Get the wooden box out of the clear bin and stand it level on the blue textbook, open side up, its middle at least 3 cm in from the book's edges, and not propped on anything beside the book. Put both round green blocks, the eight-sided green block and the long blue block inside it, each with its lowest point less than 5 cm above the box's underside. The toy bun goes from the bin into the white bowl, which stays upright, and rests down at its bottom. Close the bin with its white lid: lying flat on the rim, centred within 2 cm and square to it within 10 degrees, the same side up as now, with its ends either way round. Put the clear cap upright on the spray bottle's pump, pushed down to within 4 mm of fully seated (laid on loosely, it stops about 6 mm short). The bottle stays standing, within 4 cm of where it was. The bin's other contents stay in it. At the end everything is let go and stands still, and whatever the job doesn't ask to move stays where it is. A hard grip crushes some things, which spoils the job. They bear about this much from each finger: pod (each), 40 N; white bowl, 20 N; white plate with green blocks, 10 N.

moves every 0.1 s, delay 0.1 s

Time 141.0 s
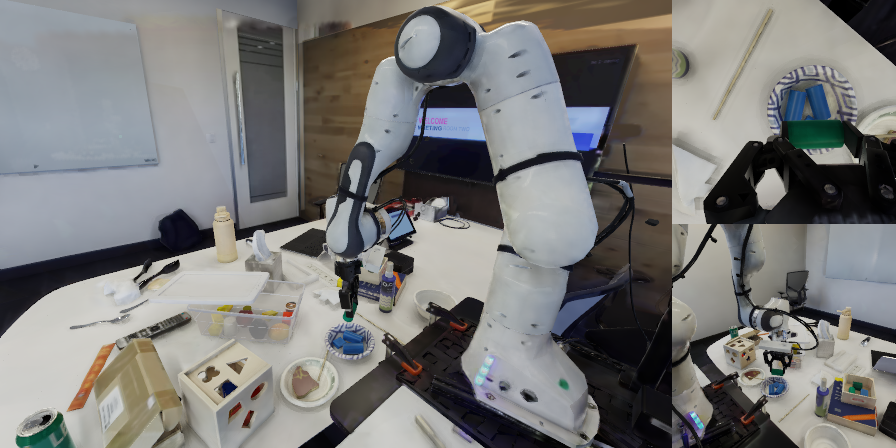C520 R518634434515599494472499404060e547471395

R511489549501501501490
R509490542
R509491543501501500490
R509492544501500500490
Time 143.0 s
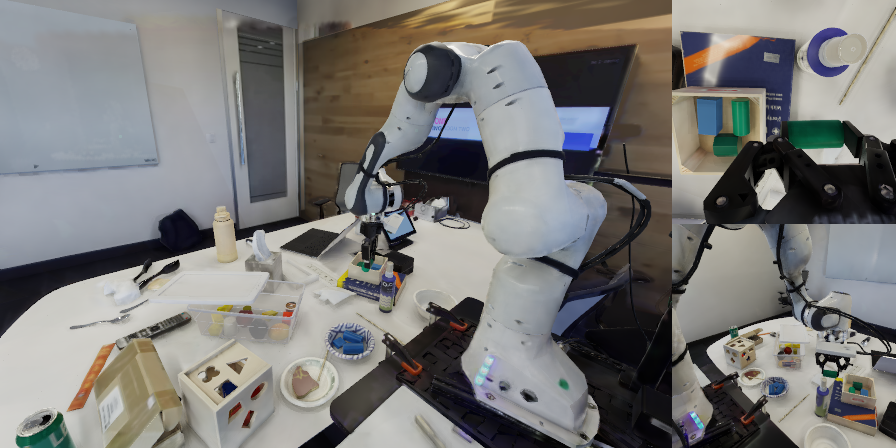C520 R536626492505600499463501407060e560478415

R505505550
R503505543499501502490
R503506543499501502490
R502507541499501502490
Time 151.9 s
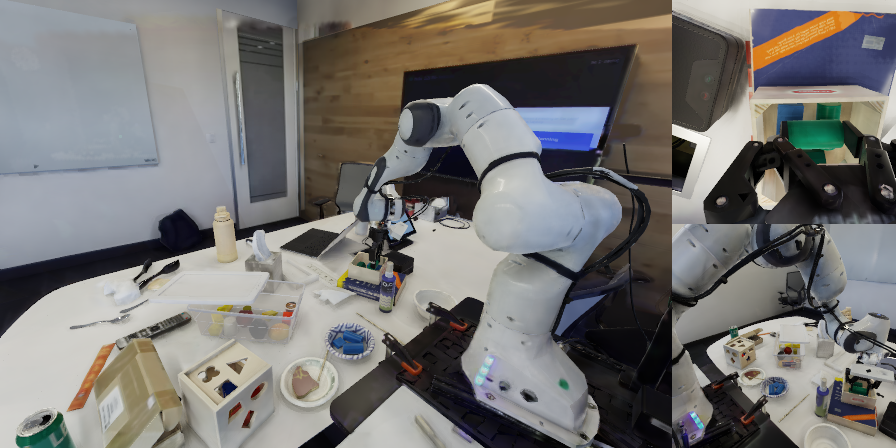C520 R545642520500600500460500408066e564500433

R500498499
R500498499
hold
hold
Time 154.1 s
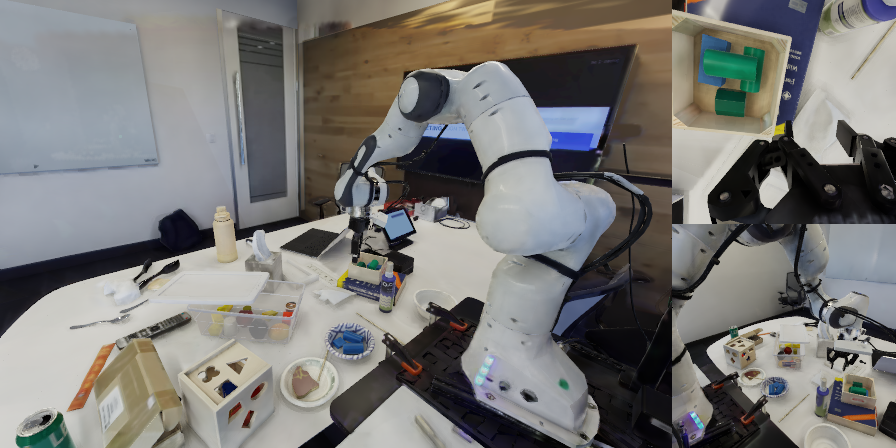C520 R521628500499599490481490402049e559487423

R474499473496489497500
R481499481497491496500
R479499480497491496493
R478500478497490496493
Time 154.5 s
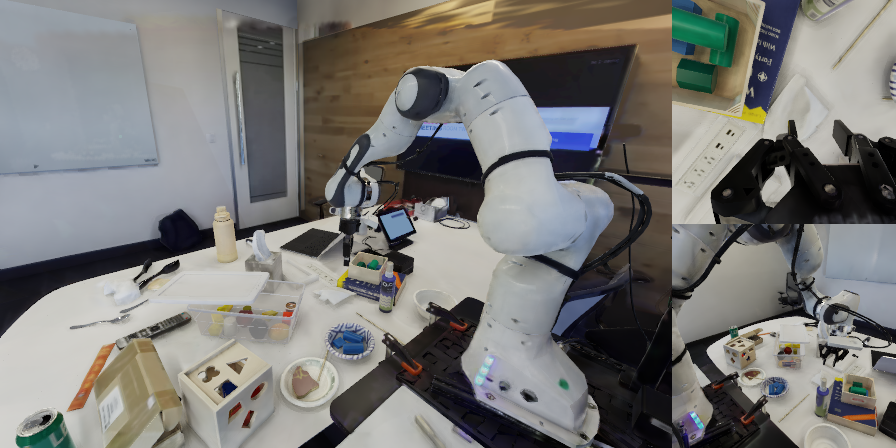C520 R513628492500599485490485402042e556487422

R473500475497489496500
R480500483498491497500
R478500482498491497493
R477500481497490497493
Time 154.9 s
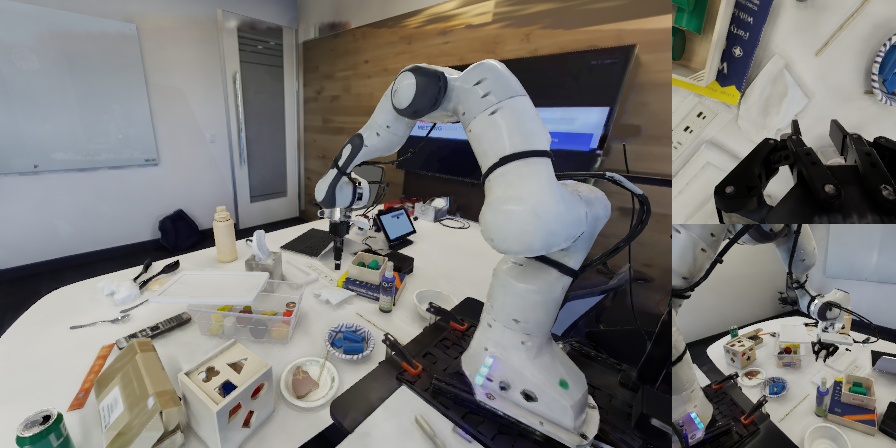C520 R504628484501598482498482402035e553487420

R473500478497489496500
R479500485498491496500
R476501486498490496494
R474501486498490496494
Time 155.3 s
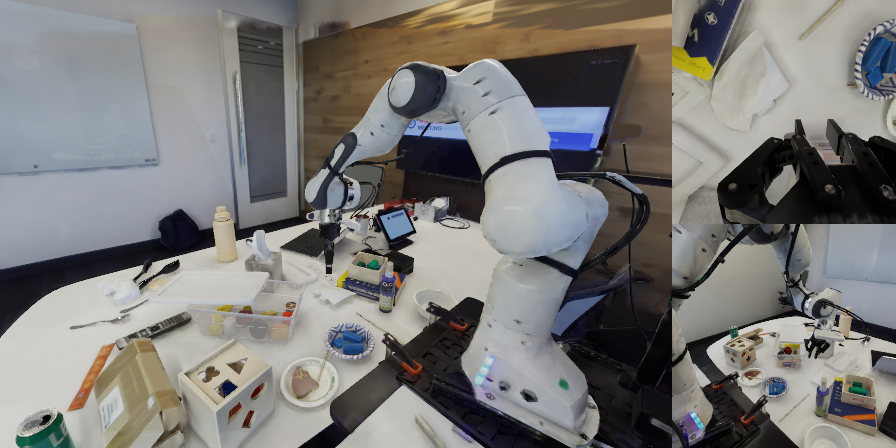C520 R496628475503598478507478403028e551487418

R469502483497489497495
R476504490498491497500
R474506489498491497493
R472509489498490496493
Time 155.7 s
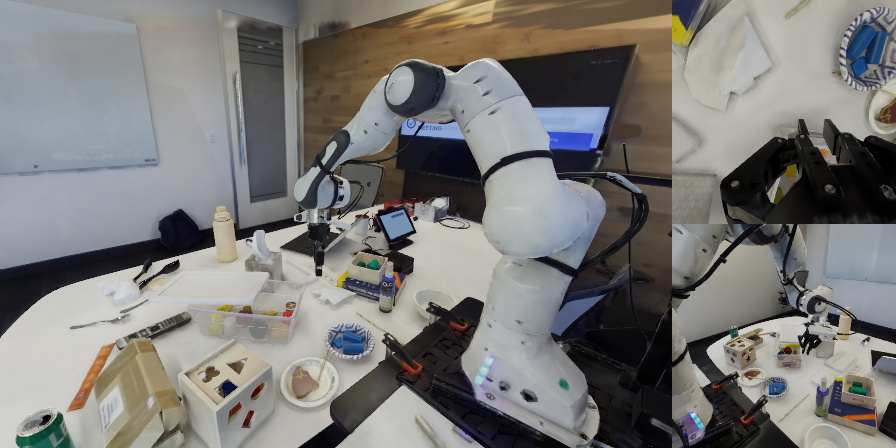C520 R488626468505597475516474405021e548487417

R467510485497489496500
R473510492498491497500
R471510491498491497493
R470510490498490497493
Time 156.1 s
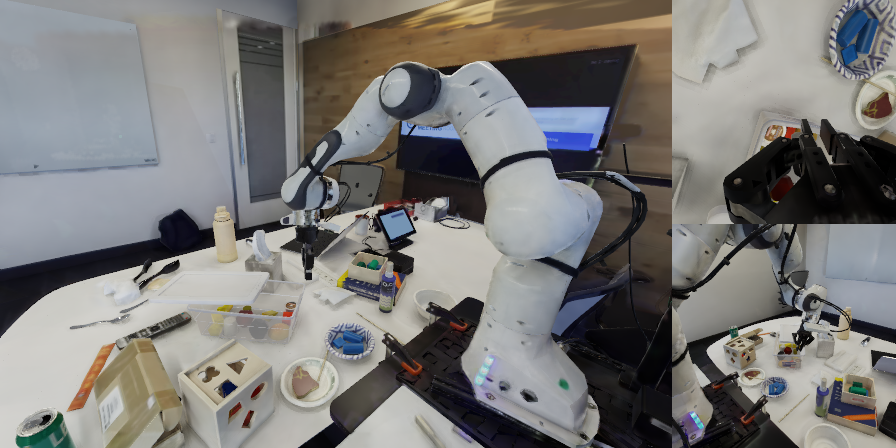C520 R480626460508596471525470408014e544489416

R466510486497489497500
R473510492499491497500
R471512490499491497493
R470513489498490496493
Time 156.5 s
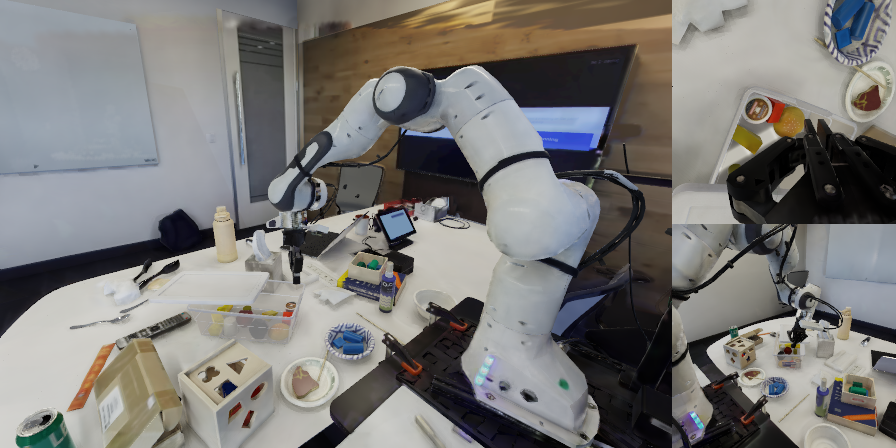C520 R471626453510594469533467411007e540492415

R466513485497489496500
R473513492499492497500
R478521494500493497500
R486526496500495497500
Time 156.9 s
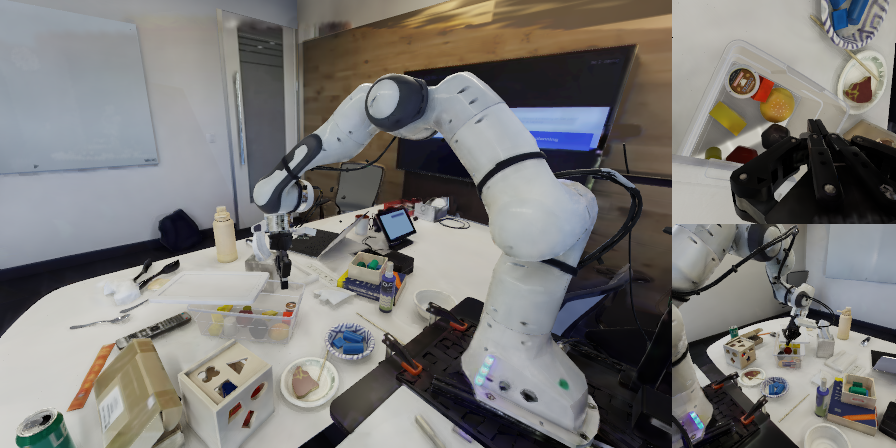C520 R463627445513593466540464416003e536496414

R490529497500495497490
R491529498501496497497
R492525501501496497498
R494523504502497497500
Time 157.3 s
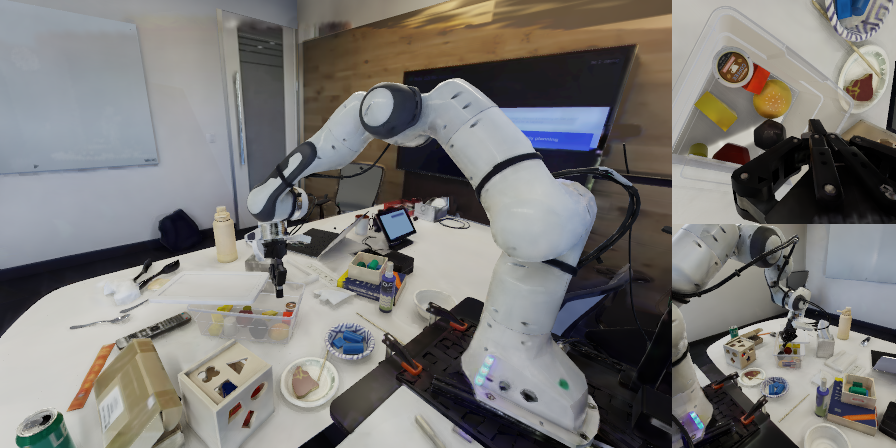C520 R461632441515592464543461418000e534500414

R495521507503498498500
R497520508503499498500
R497520509503499498500
R497520509503499498500
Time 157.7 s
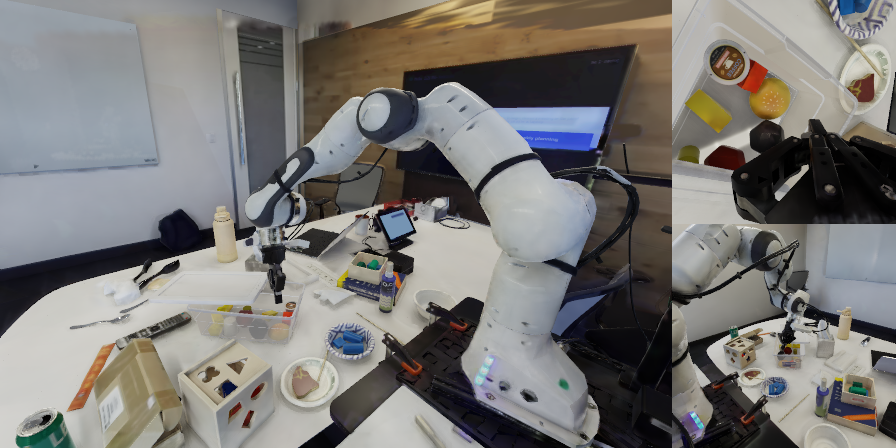C520 R461635439517592464543460419000e533502414

R497521509504499499500
R496519510504499499500
R496517510504499499500
R497514510504499499500
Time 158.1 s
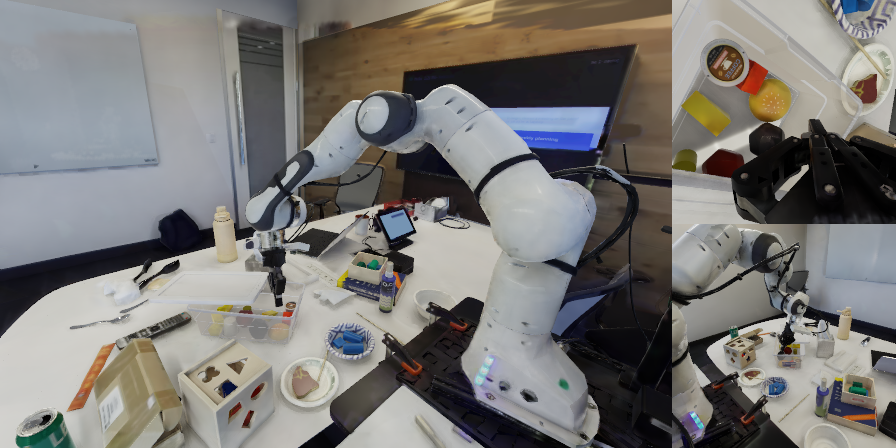C520 R461637438516592464543460419000e532503415

R496512511504499499500
R497512511504499498500
R497512510504499498500
R497511509503500498500
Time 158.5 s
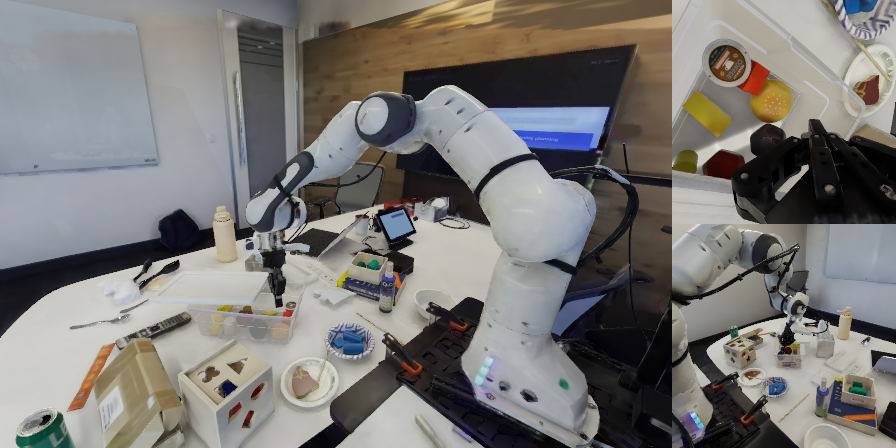C520 R461638439517592465545461419000e532504415

R497509507
R498505505
R499502504
R500499502
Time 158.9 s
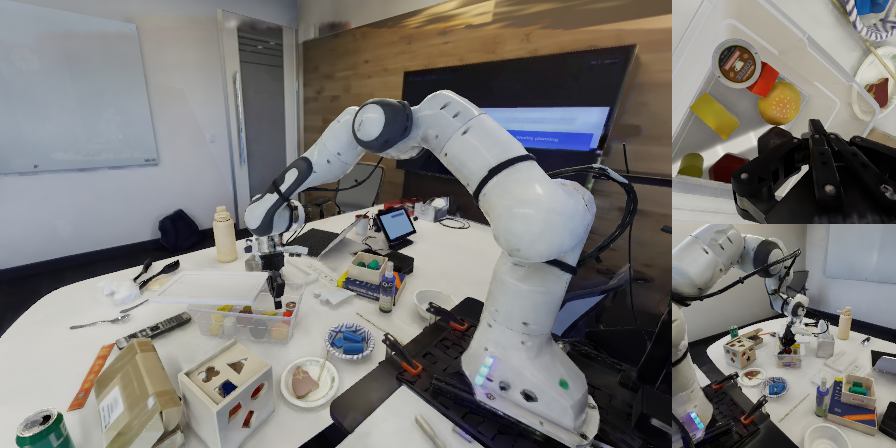C520 R460641441518593467544462419000e531506415

R501497500
R502497499
R503497498
R503497499
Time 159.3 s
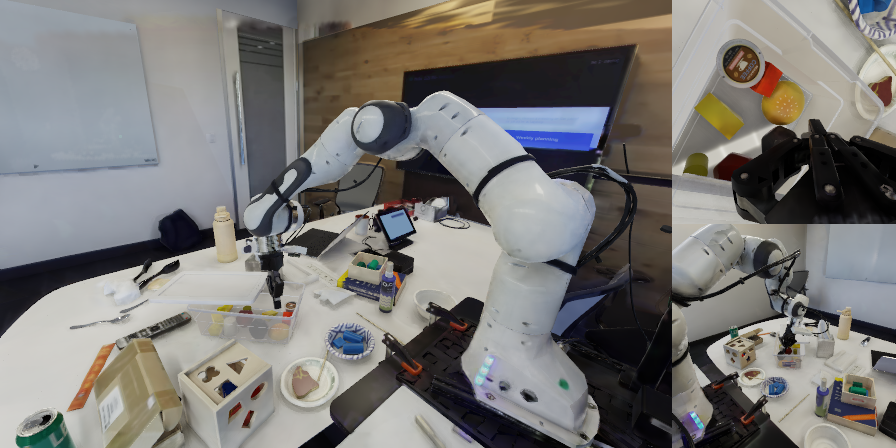C520 R460641441518593467543463418000e531507415

R503497498
R503497498
R502497499
R502497499
R501497499
R501498499
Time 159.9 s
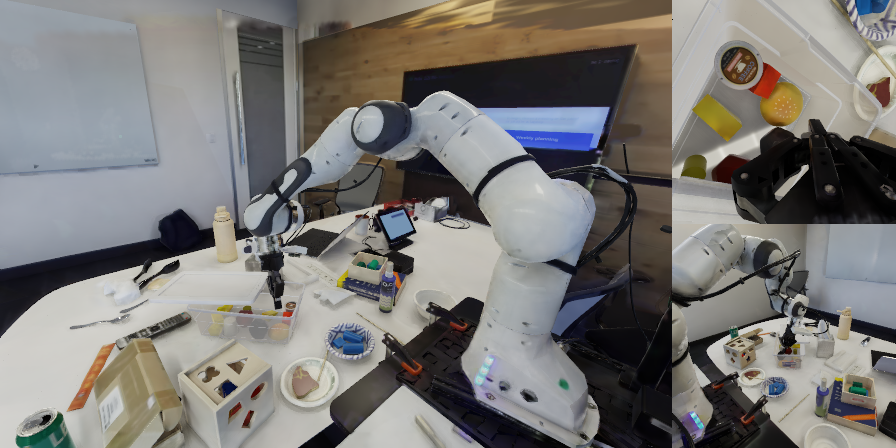C520 R460641441518593467543462418000e531507415

R501498499
hold
hold
hold
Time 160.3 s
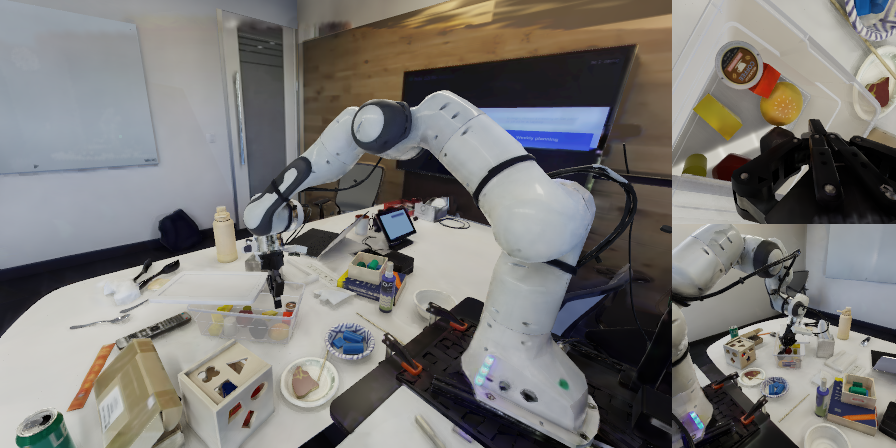C520 R460640441518593467543462418000e531507415

hold
R504514494500501501500
R506528489500502501500
R507541486
R506549485500503501500
R502544488500503501500
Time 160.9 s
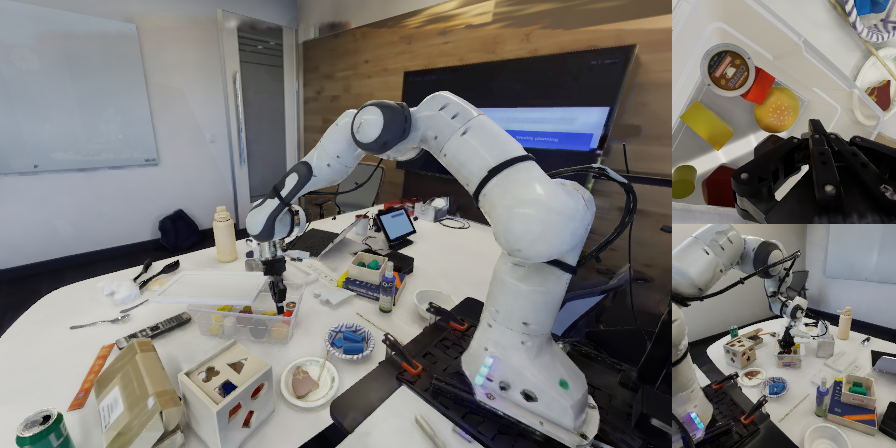C520 R463647438519592466543461418000e530508415

R499539491501503502500
R497533494501502502500
R496527495501502502500
R496524496
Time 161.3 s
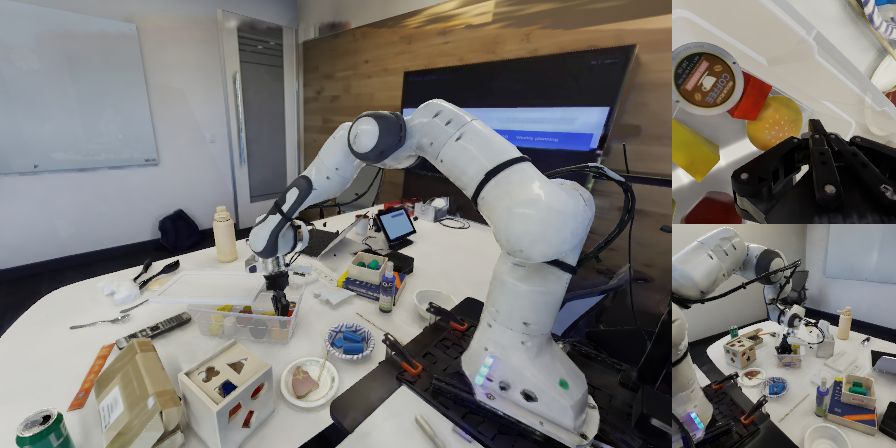C520 R465656435519592466542461418000e529512416

R495518498
R495514500
R494510501
R494509502
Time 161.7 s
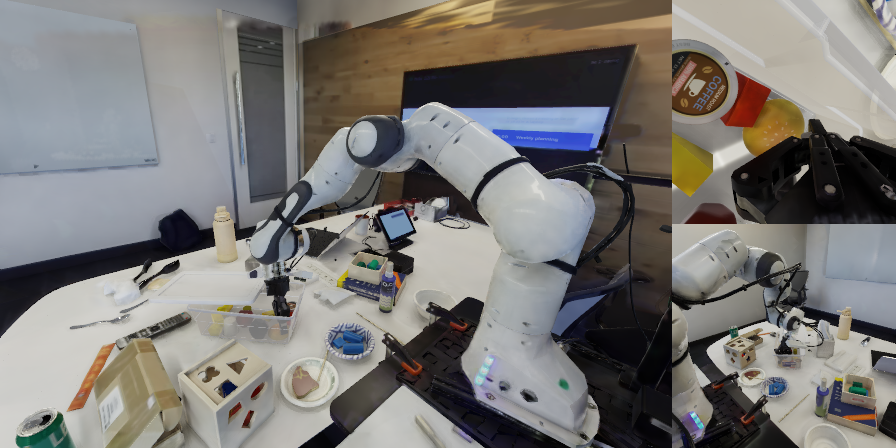C520 R466658434519592465542461418000e529514416

R494509502
R494509502
R492508505
R490506508
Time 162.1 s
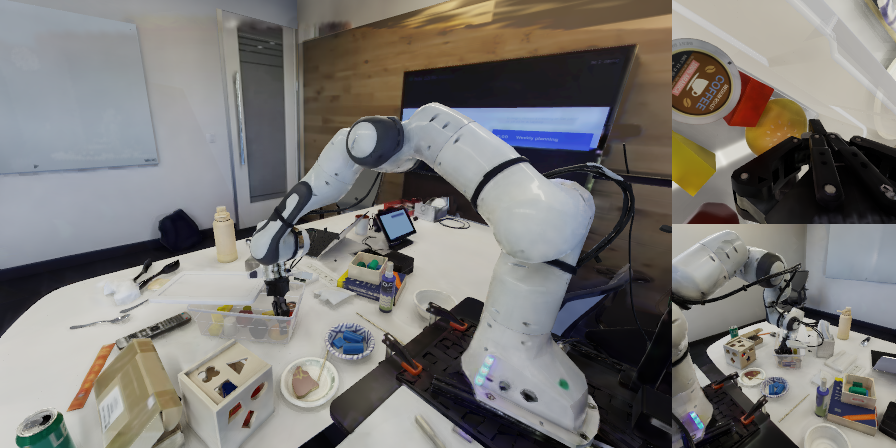C520 R465660434518592466541462417000e528514416

R491504508
R489503510
R490503509
R491503509
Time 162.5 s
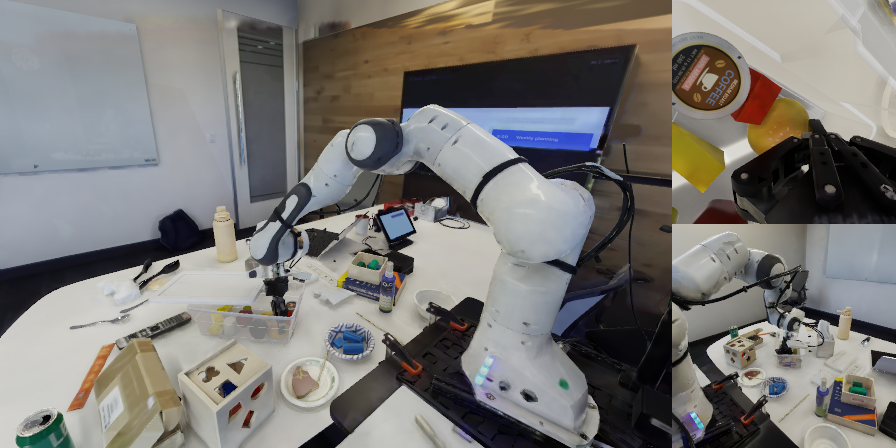C520 R463660436516593467541463417000e528516416

R492503509
R492503510
R492504510
R493504508
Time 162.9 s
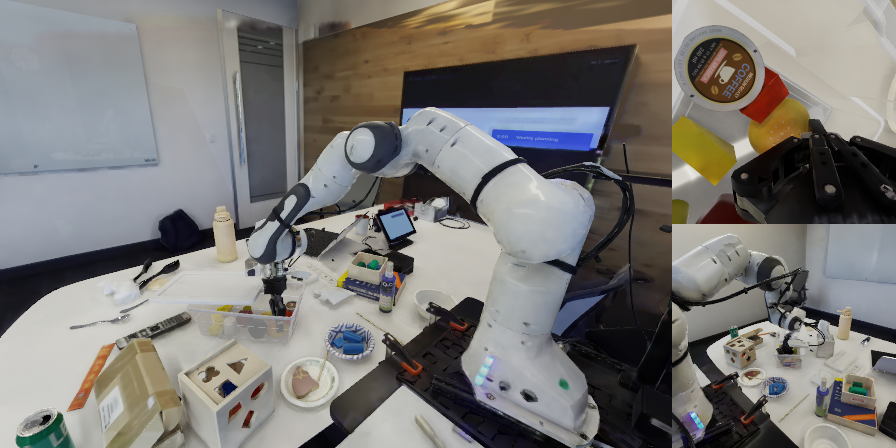C520 R461660438516593467541463417000e528517417

R495504506
R496504505
R497504504
R498504503
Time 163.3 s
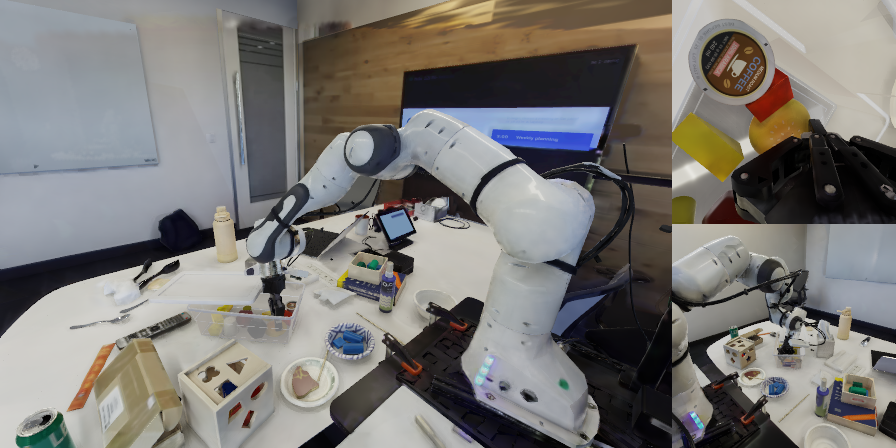C520 R460660439516593467541463417000e528518417

R498504503
R498504503
R499504502
R499504502
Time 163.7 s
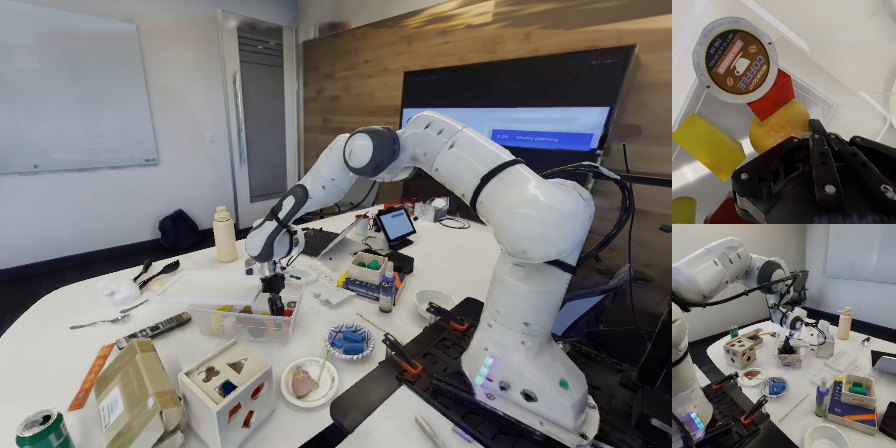C520 R460660439517593466541462417000e527519417

R500504501
R500504501
R500504501
R500498501
R500492501
R500489501
R500486501
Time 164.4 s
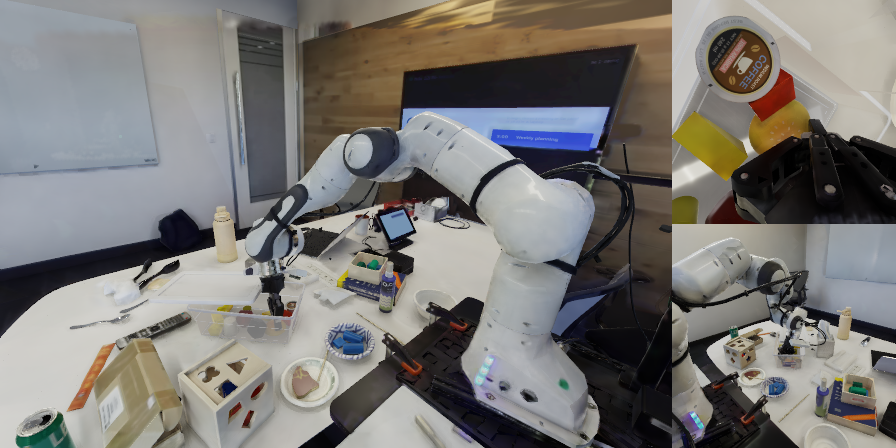C520 R460659439517593466541462417000e527520417

R501485500
R501485499
R502485500502502501514
R501485501504505501500
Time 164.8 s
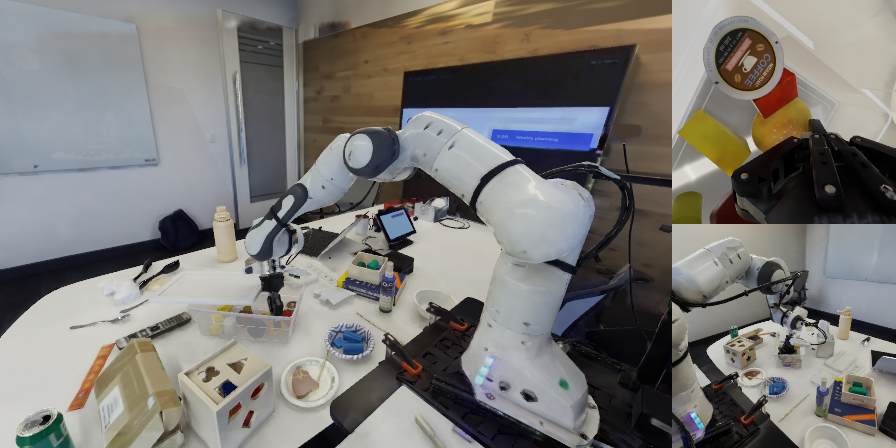C520 R459659440517593467541463417004e527519417

R500485504507509502506
R501486504510512503500
R503486503511514503504
R504484502512516503507
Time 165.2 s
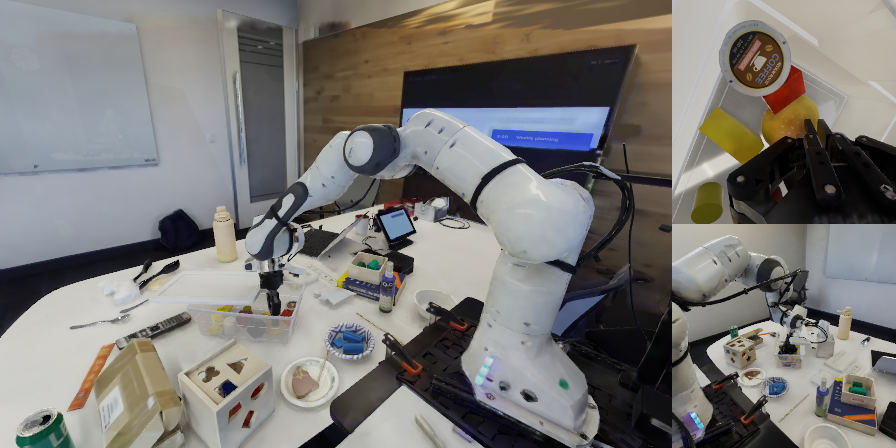C520 R457658443511596473533471410013e527517415

R505483503512516503510
R506484502511516503500
R508484498508512502500
R508483498508512502506
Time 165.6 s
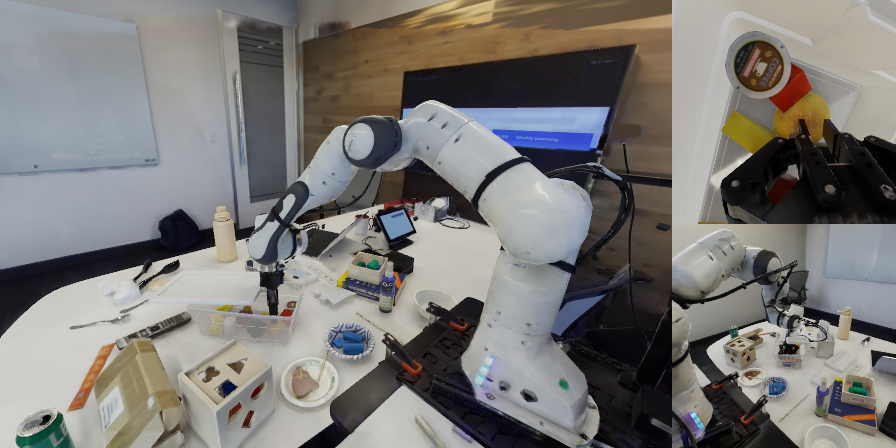C520 R455657446505598483521483404023e526512413

R507483499509513503506
R507483498508512503506
R508484496506511502500
R509485494504507501540
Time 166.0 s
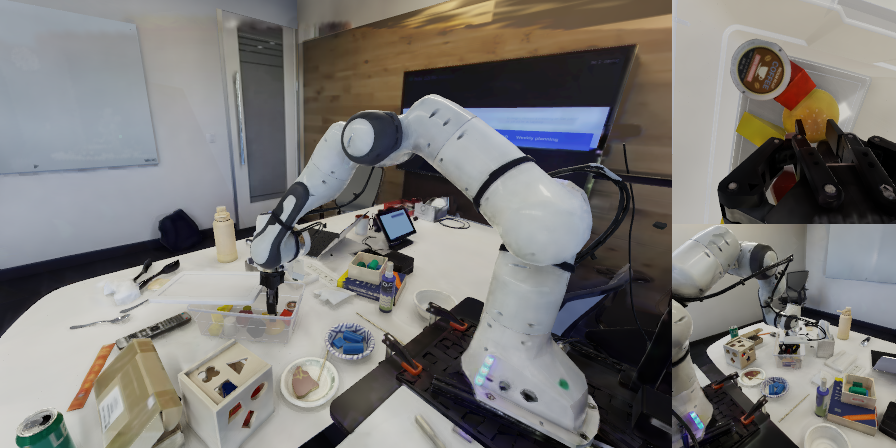C520 R454656448502600492511491401031e525510410

R510486494502505501540
R510487493500503501540
R510488493500503501540
R510488493499502501536
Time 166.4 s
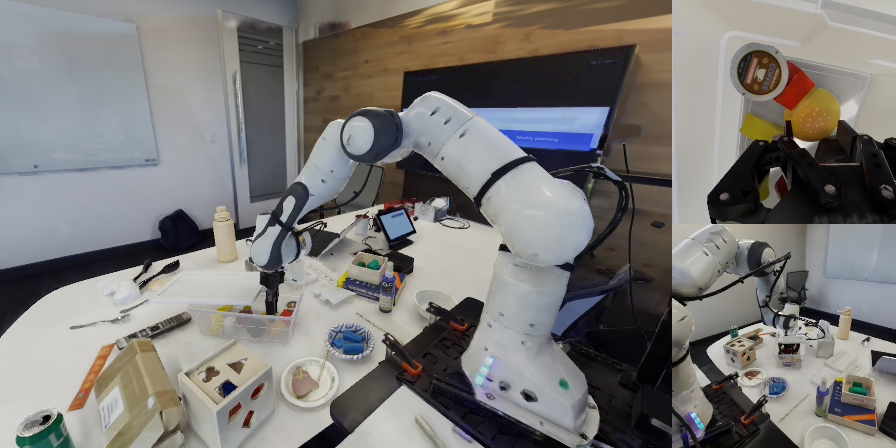C520 R454655449501600493509493401061e525508409

R509488492499502501527
R510490491499501500518
R511494491499501499510
R510500491
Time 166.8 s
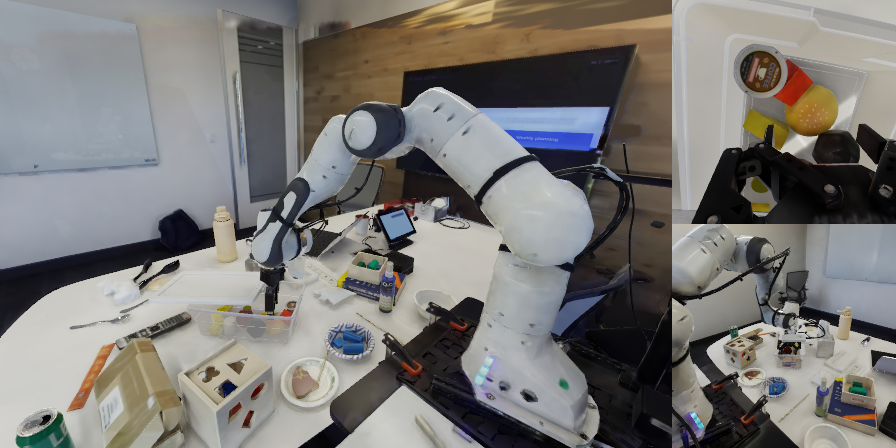C520 R455651448500600494507494400088e526505408

R508504493
R504505496
R500504499
R498503501
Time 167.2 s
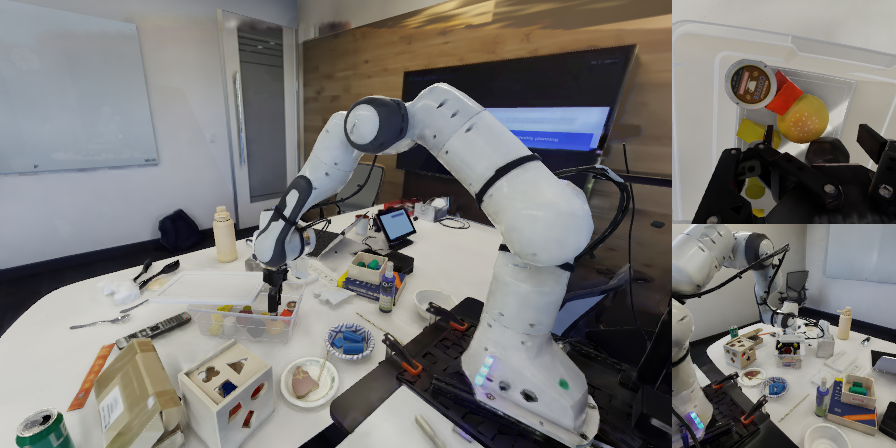C520 R457652446501600493507493400088e526504408

R496502502
R496502502
R496502502
R496502502
R496502502
R497502502
R497502501
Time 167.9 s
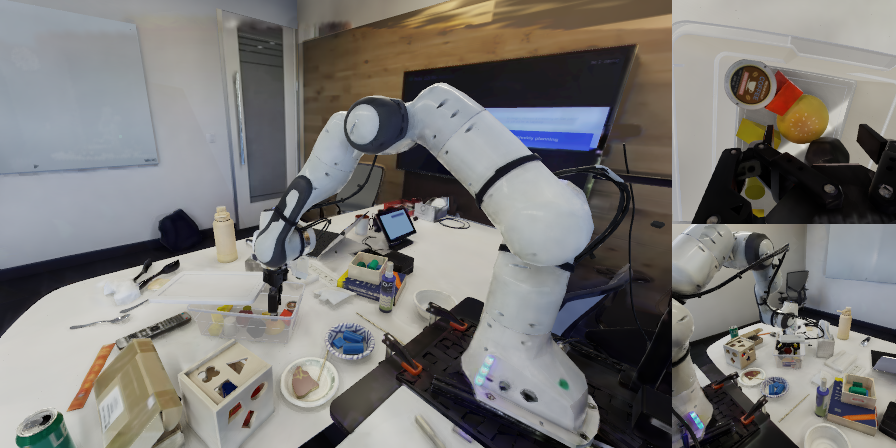C520 R457652447501600493507493400088e526504408

R498503501
R499503500
R500503500
R500501499
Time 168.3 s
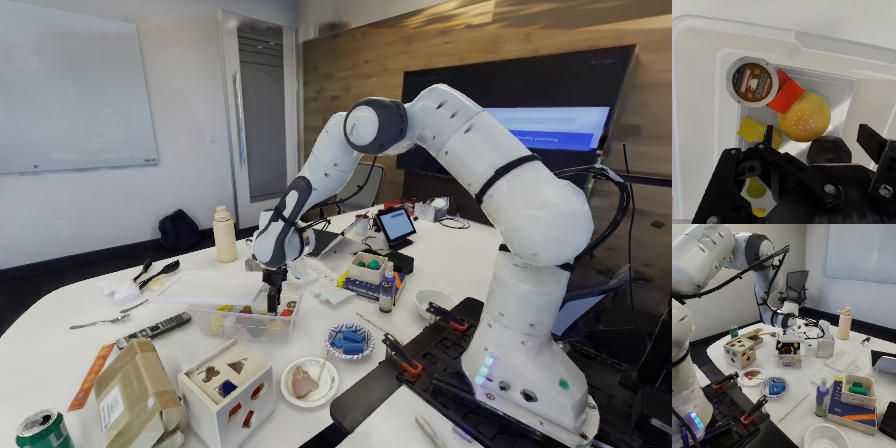C520 R456653447501600493507493400088e526504408

hold
hold
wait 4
R501502501501503500500
R500505502502506500500
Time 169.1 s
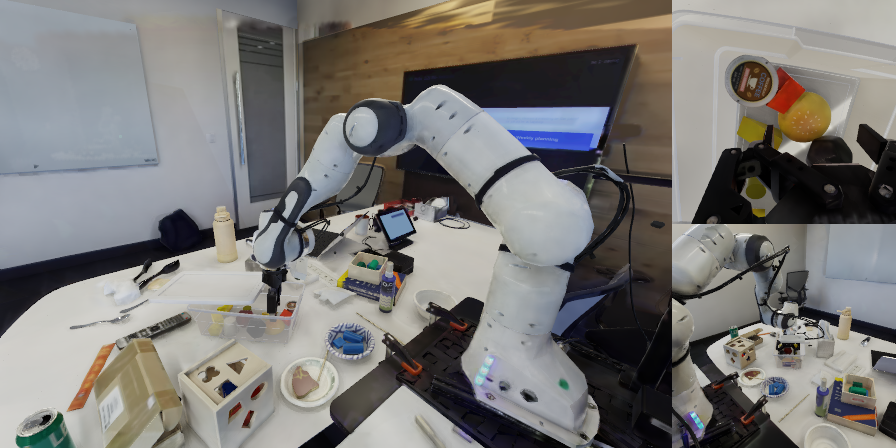C520 R456653447500600493506493400088e526505408

R500505502502506500500
R499508502503505500500
R499510504503505500500
R499510505504504501500
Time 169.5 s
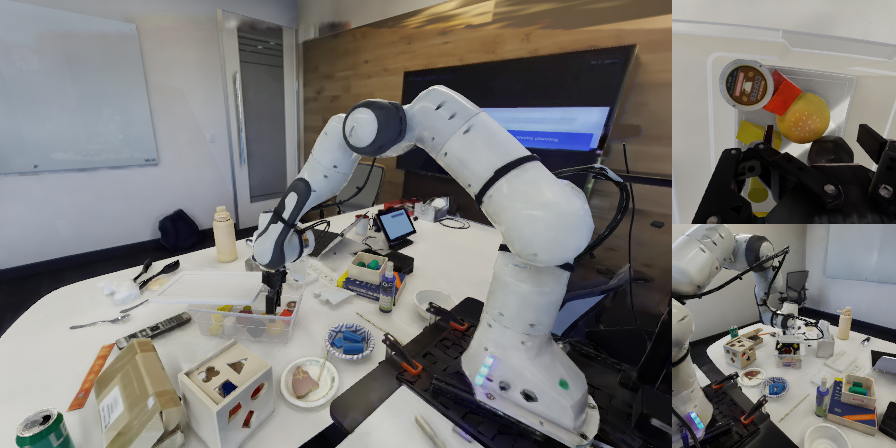C520 R456654446501600493501493400088e525505408

R499512505503502501500
R499512505503501501500
R499511505
R498512506
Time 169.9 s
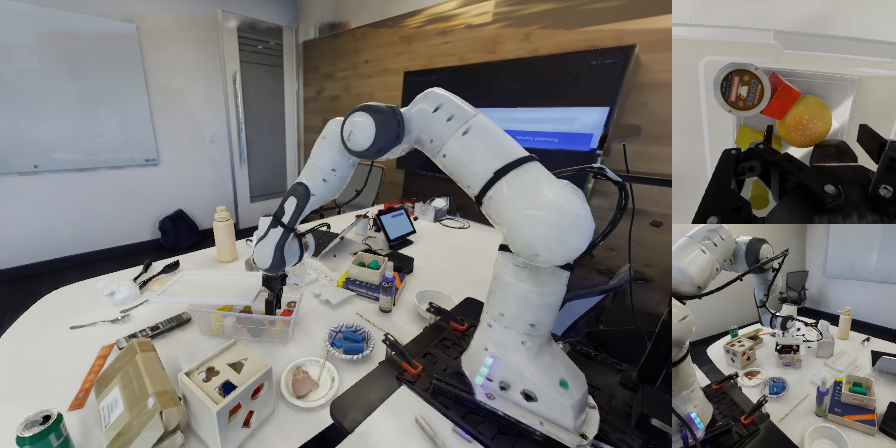C520 R456656446501600494499494400088e524507407

R498512506
R498511506
R498512506
R498512506
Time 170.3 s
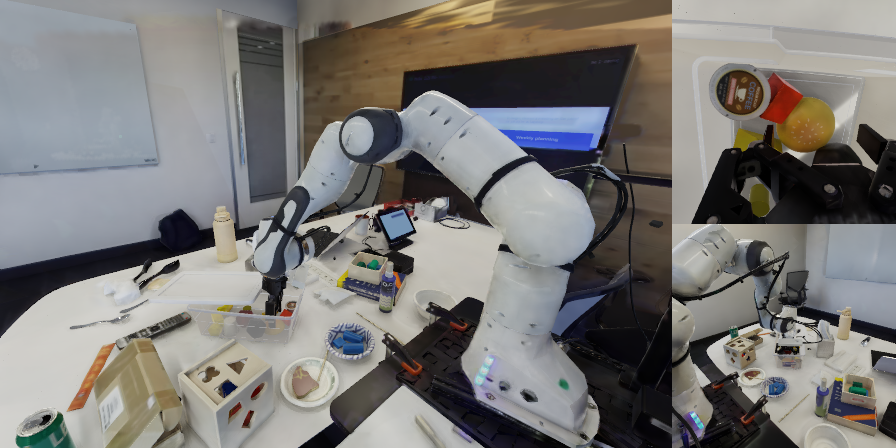C520 R456659446501600494499494400088e524509408

R498511506
R498512505
R498512505
R498512505
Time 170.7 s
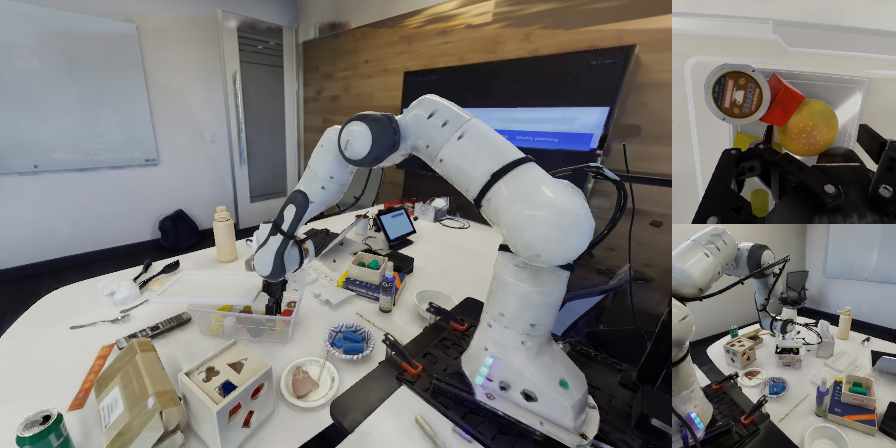C520 R456661446501600494499494400088e523511408

R498512505
R498513505
R499512505
R499509505
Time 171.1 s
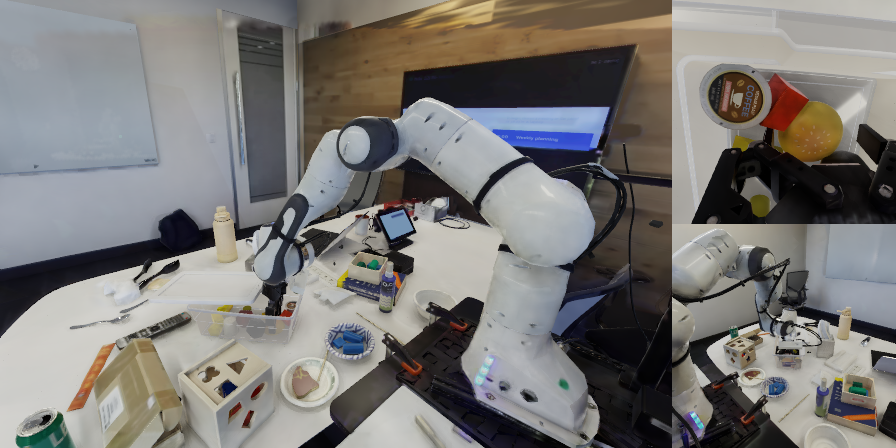C520 R456664446501600494499494400088e523513408

R499507505
R498504505
R498503505
R498503504
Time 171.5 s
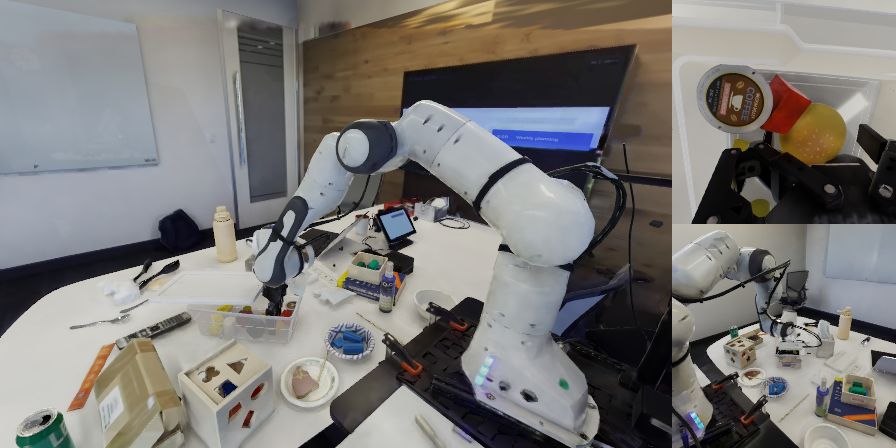C520 R456665446501600494499494400088e522514408

R499503504
R500503504
R500502503
R500501502
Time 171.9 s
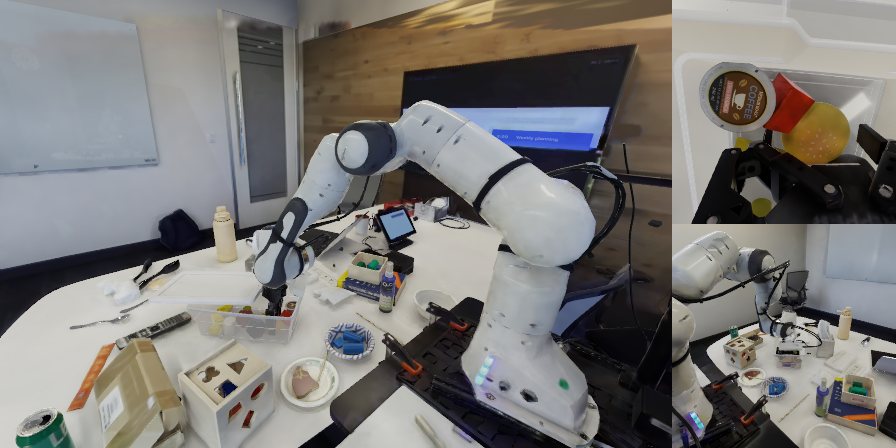C520 R456665447500600496499496400088e522514408

hold
hold
hold
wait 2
R500500499500500500460
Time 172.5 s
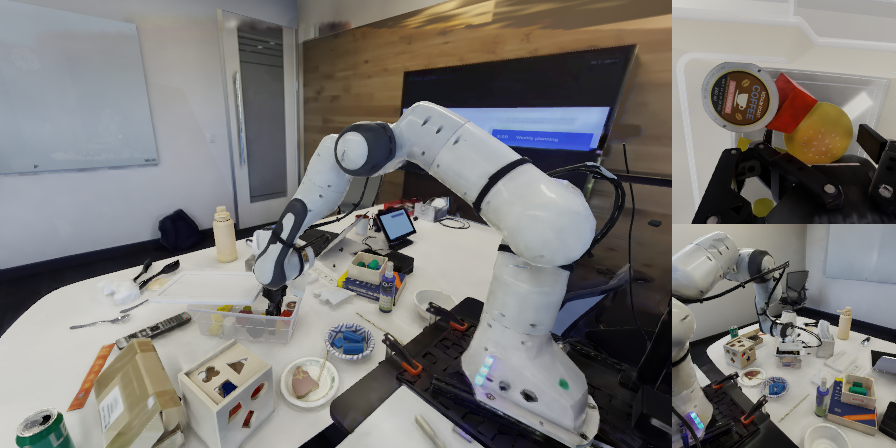C520 R456665447500600497499497400088e522514408

R500500499500500500460
R500500499500500500460
R501500500500500500460
R501500500500500500460
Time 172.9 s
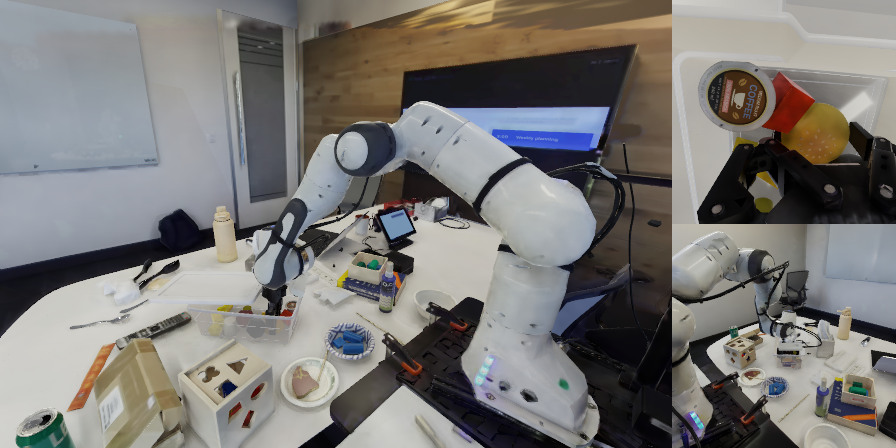C520 R456665447500600497499497400072e522514408

R501500500500500500460
R501500500500500500460
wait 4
R501487500
R501473500
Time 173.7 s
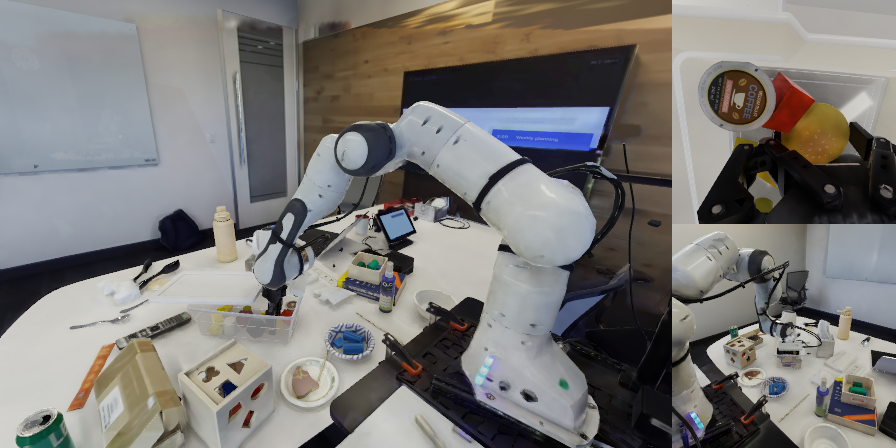C520 R456665447500600497499497400072e522513407

R503456499
R507441498
R514429495
R521423493498500498490
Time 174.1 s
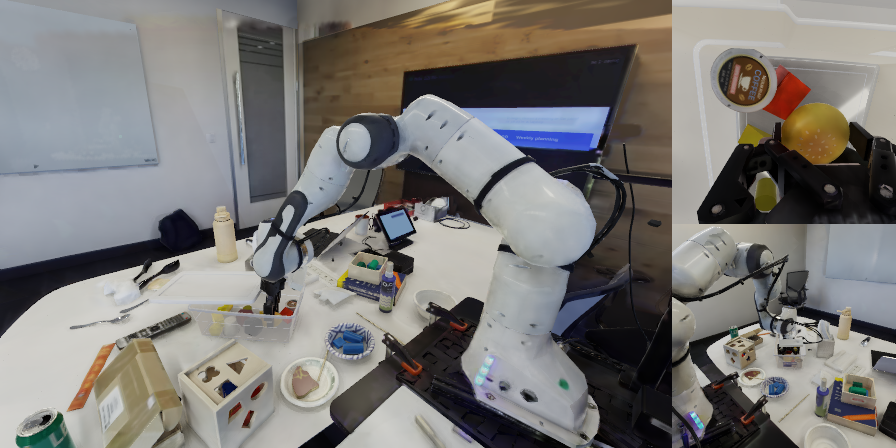C520 R453656449498600498499498400072e524507406

R524416491498500497490
R526412491497500497490
R523433490498500497490
R536439493498498498490
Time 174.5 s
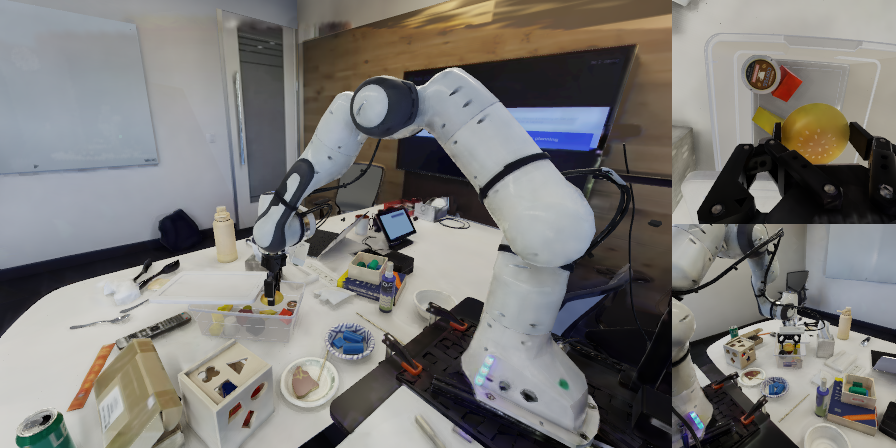C520 R456634450498600498498498400072e530492403

R550445495498497498490
R559455498498496498490
R563460500498495498490
R562465499499494499490
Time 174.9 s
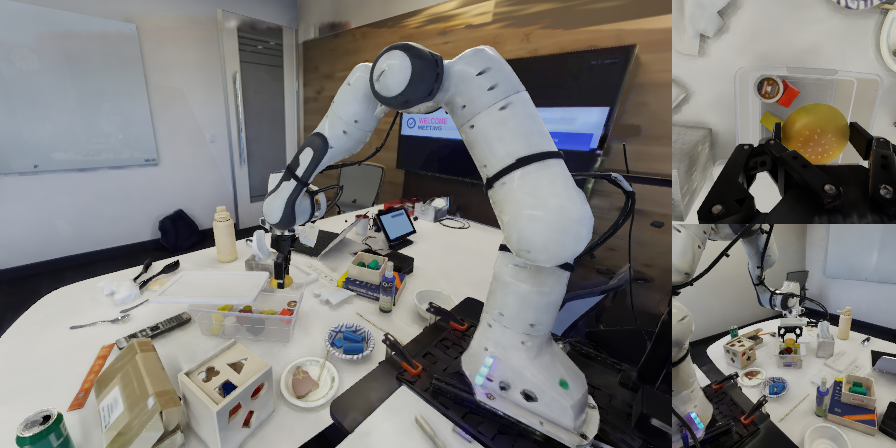C520 R467623452499600498498498400072e539481401

R549473495499495499490
R546474495499494499490
R545474496499494500490
R549473499500494500490
